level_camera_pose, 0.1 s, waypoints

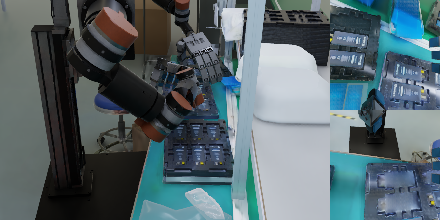R -23 778 1626, -32 92 -24, -46 -37 -81, 137, tips -101 -34 149, -160 -196 130, -132 -216 127, -102 -233 126. L 144 793 1876, 15 96 24, 75 5 -66, 137, tips -105 38 147, -152 198 131, -124 217 129, -90 227 131. Base. Camera 872, 0 47 88, 100 0 0
R494694656468592476454463419137t500500500i500500500m500500500r500500500 L536698719515596524575505434137t500500500i500500500m500500500r500500500 B500500500

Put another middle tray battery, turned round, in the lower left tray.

R497696666469592476454464419139t499499500i501501501m501501501r500501500 L533700728519595524560508420142t500501500i499501499m499501499r499501499 B500500502
